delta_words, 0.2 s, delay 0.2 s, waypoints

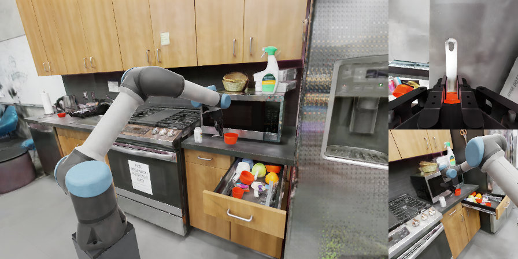R 151 400 1134, 22 97 -9, 36 0 93, 14. Camera 483, -2 31 95, 100 6 0

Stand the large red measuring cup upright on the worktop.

R down 6 tipaway 0 close 14
